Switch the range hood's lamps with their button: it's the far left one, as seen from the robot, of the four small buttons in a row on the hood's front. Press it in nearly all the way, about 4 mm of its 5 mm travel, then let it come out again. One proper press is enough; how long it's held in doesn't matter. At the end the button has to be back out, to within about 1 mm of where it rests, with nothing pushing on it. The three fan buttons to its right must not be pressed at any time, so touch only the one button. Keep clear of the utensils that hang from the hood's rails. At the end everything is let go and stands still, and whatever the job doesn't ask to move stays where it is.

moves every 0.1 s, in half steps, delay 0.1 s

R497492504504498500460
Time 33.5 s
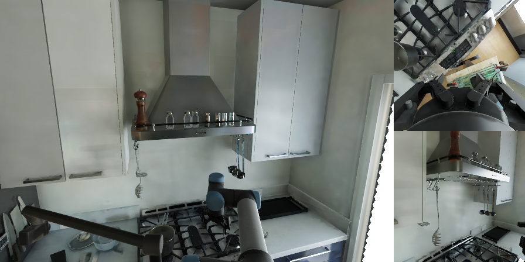C511 R520677474501600501591500459085

R497482506507498501460
R492456518518494499460
R488434527527490499490
R481402540541486496460
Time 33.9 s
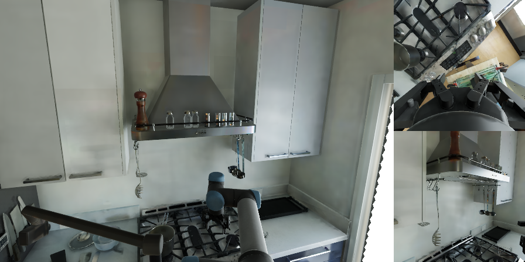C511 R520674475501600504591501460070

R477376549551482497460
R471350559562478496460
R469330567571474495460
R464314572577472494460
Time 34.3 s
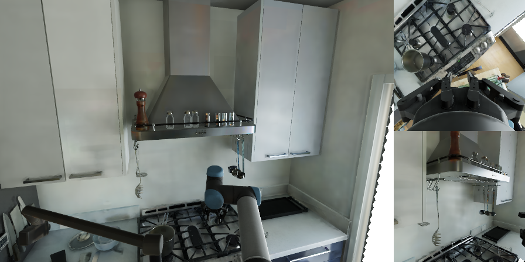C511 R518661480501597524594507467036

R462304576581470494470
R462298576583470493484
R460294577583470493494
R460294577583470493500
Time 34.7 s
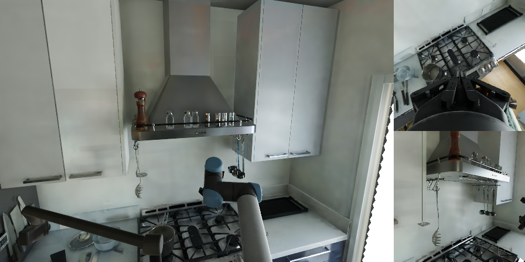C511 R514638490499584554597513481002

R460292577583470493500
R460292577583470493500
R460292577583470493500
R462294576583470493499
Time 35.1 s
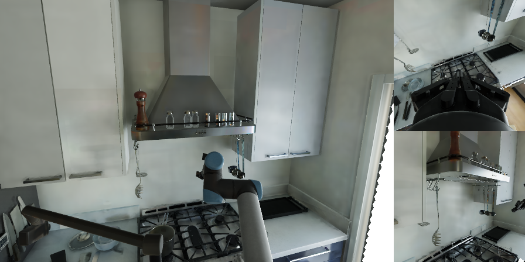C511 R509613500492561579599514499001

R464296575583470493499
R463306570579472493499
R466316567575474495499
R470340558566476496499
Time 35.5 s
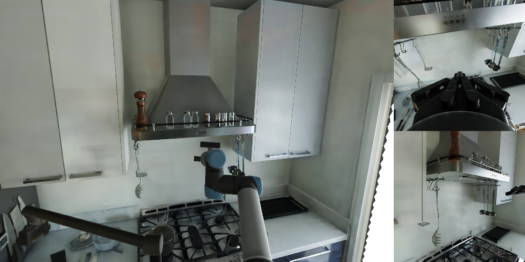C511 R504589509483531593598510515001

R473358551559480495499
R481392540545484496499
R485418531535488497499
R491450521521492497499
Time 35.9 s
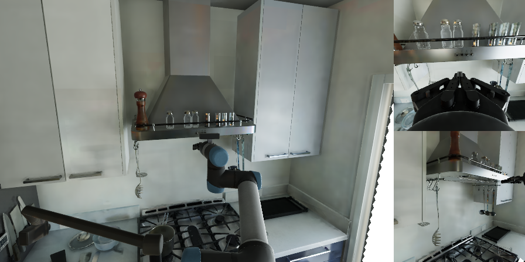C511 R501571515474507596597503525001

R496472514512496498499
R498486508506498499499
R500494504
hold
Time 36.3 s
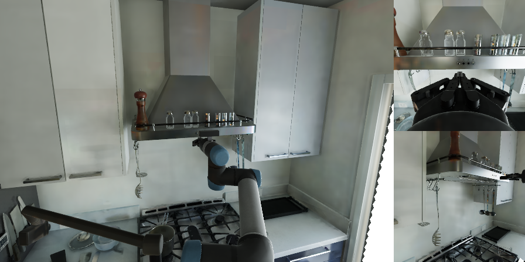C511 R500566517472500596596500528001

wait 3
R498496508
R493488513
R488476527
R480466538
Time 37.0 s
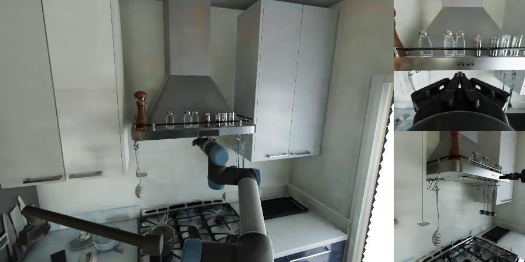C511 R500565518472500596596500528001

R478466547
R477470549
R480478543
R484488536
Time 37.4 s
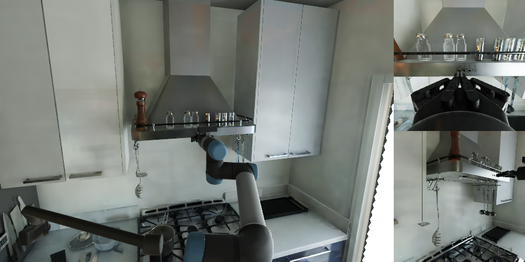C511 R498561523472500596596500528001

R488494525
R493498516
R495500507
R496500502
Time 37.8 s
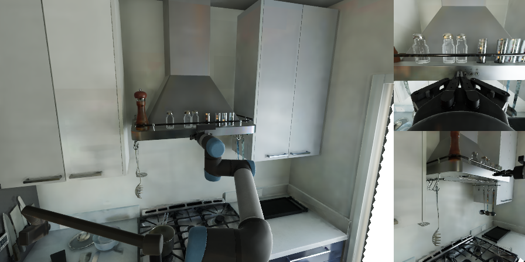C511 R496560527472500596596500528001

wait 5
R500498500
R501498502
R499498503
R498498505
R499500507
R498500508
R499500507
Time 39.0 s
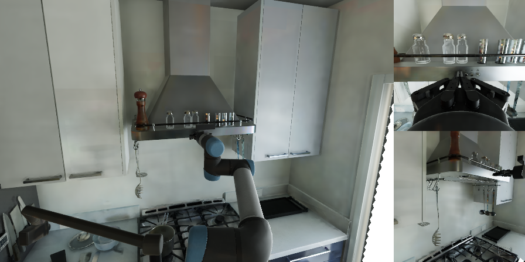C511 R496560527472500596596500528001

R499500507
R498500505
R498500505
R498500505
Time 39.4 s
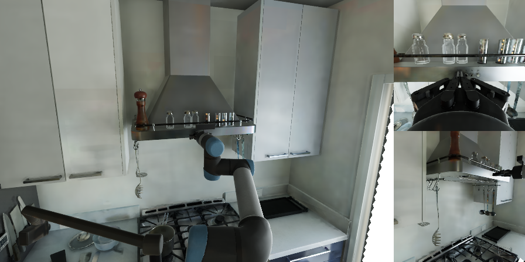C511 R496560528472500596596500528001

R498500505
hold
hold
hold
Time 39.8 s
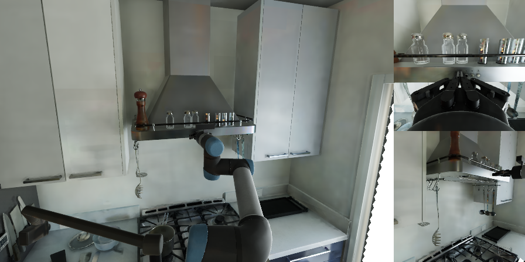C511 R495560528472500596596500528001

R501500502
R500500500
hold
R501500497
R501500497
R502500495
R502500492
R502500492
R503500494
R502502495
R503502496
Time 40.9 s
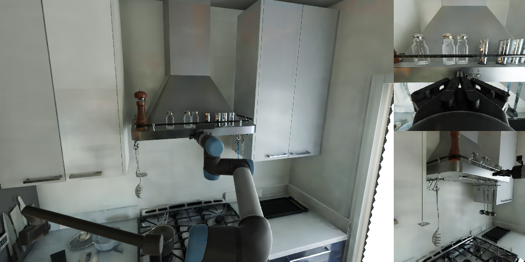C511 R495559528472500596596500528001

hold
hold
hold
hold
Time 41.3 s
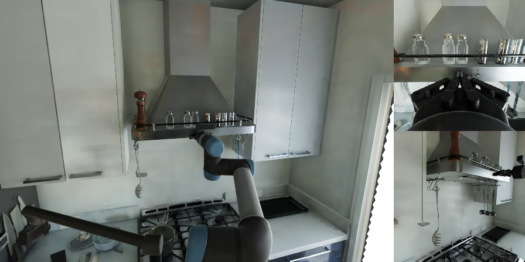C511 R496560527472500596596500528001

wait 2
R502500495
R504500486
R510500465
R516500446
R520500425500500500540
R525498409500500500540
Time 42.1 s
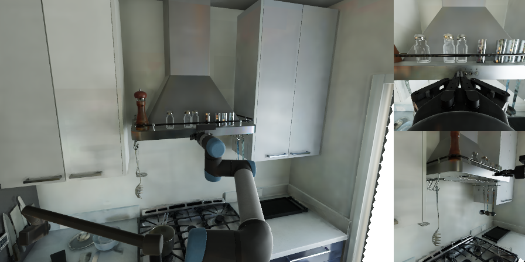C511 R497560524472500596596500528001

R527498403500500500540
R527498403500500500540
R523500417500500500540
R517500431500500500540
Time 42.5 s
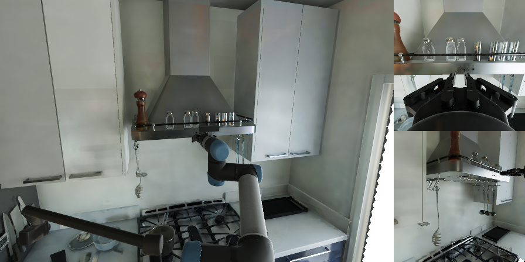C511 R500560513472500596596500528031

R512500455500500500540
R507500471500500500540
R503498485500500500540
R501498493502500499530
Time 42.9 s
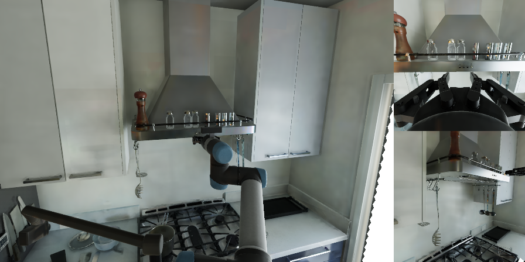C511 R502560507472501596596500528062

R500498496502500499515
R499500498502500499505
hold
hold
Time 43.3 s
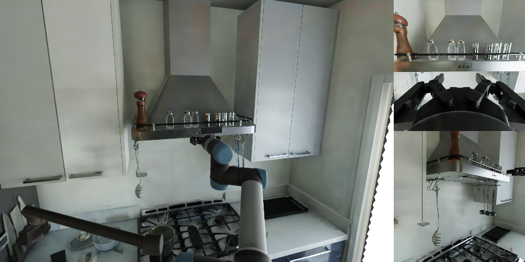C511 R502560506472500596596500528085

hold
hold
hold
hold
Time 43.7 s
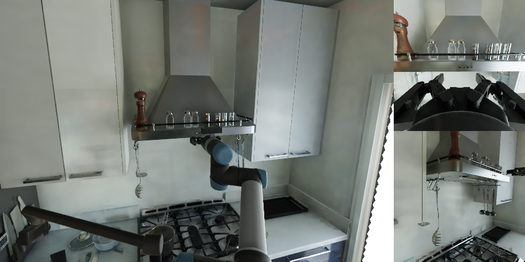C511 R502560506472500596596499528085

hold
hold
hold
hold
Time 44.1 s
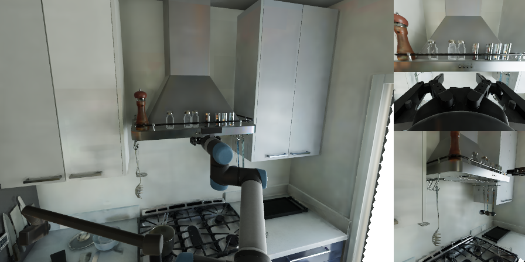C511 R502560506472500596596499528085

hold
hold
hold
hold
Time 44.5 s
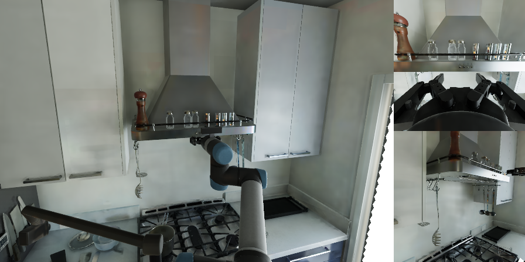C511 R502560506472500596596499528085

hold
hold
hold
hold
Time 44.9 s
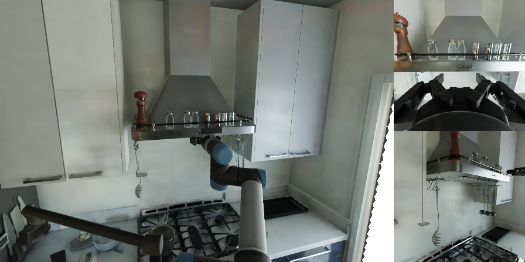C511 R502560506472500596596499528085

done
